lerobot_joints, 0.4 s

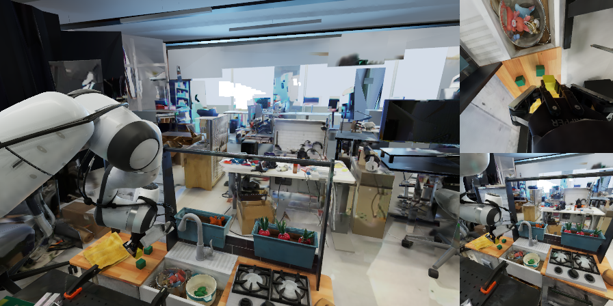R joints -24 54 31 -119 -28 168 -59, 547 172 203, 4 32 -95, -99 15 1, 29. Camera -38 -477 840, 90 36 -26, 37 -93 0
{"j1.pos": -24.1, "j2.pos": 53.9, "j3.pos": 30.7, "j4.pos": -119.1, "j5.pos": -28.0, "j6.pos": 168.2, "j7.pos": -58.5, "grip.pos": 33}

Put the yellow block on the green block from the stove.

{"j1.pos": -23.9, "j2.pos": 55.6, "j3.pos": 30.8, "j4.pos": -116.9, "j5.pos": -27.5, "j6.pos": 168.9, "j7.pos": -58.1, "grip.pos": 0}
